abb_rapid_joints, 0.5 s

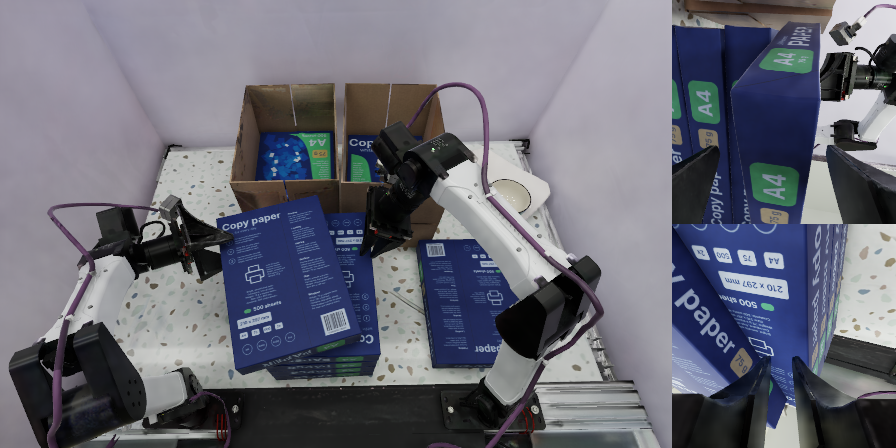R joints 31 104 109 -81 -19 38, 257 -53 228, 1 40 -92, -7 -92 -40, 20. L joints 22 77 48 -33 78 -28, 269 225 213, 45 -87 -19, 8 -17 98, 87. Camera -80 -1 851, 54 1 -84, 0 -100 -2
T_ROB_R: MoveAbsJ [31.4,103.9,109.1,-81.4,-19.3,38.0], vmax, fine, tool0;
T_ROB_R: g_MoveTo 20.2;
T_ROB_L: MoveAbsJ [21.7,77.3,48.2,-33.1,77.7,-27.9], vmax, fine, tool0;
T_ROB_L: g_MoveTo 87.0;

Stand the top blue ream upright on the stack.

T_ROB_R: MoveAbsJ [23.4,83.0,88.9,-60.4,-37.1,50.0], vmax, fine, tool0;
T_ROB_R: g_MoveTo 39.7;
T_ROB_L: MoveAbsJ [17.4,71.7,35.5,5.5,73.9,-60.7], vmax, fine, tool0;
T_ROB_L: g_MoveTo 61.4;
